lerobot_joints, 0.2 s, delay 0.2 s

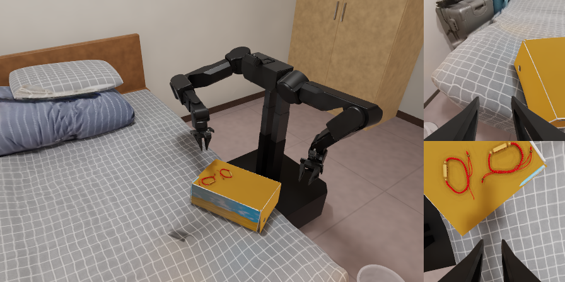R joints -73 13 85 -91 -73 -1 74, 423 76 221, 7 29 -96, 97 -24 0, 22. L joints -25 -95 -60 129 120 34 81, 153 472 173, 85 37 -38, 39 -92 -2, 39. Camera 1067 1112 1097, -46 -69 -56, -83 55 0
{"right_j1.pos": -73.0, "right_j2.pos": 13.2, "right_j3.pos": 84.9, "right_j4.pos": -90.8, "right_j5.pos": -73.4, "right_j6.pos": -1.0, "right_j7.pos": 74.2, "right_grip.pos": 22, "left_j1.pos": -25.5, "left_j2.pos": -94.5, "left_j3.pos": -60.3, "left_j4.pos": 129.0, "left_j5.pos": 120.5, "left_j6.pos": 34.2, "left_j7.pos": 80.9, "left_grip.pos": 39}

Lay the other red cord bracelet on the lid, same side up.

{"done": true}
